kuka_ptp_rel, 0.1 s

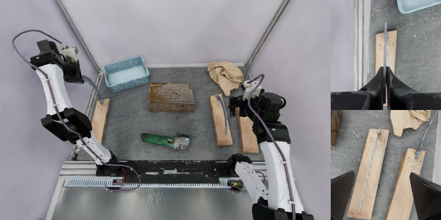R joints -6 43 50 -35 -8 -17, 262 -313 248, 88 7 -47, 17 -97 19, 86. L joints 26 107 121 -71 11 18, 394 466 275, 57 5 -82, 8 -100 0, 2. Camera -113 13 855, 49 3 -87, 1 -100 -3

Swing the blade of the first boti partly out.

L: PTP_REL {A1 0.00, A2 -0.02, A3 0.05, A4 -0.07, A5 -0.05, A6 -0.23}
L: GRIP(0.0)
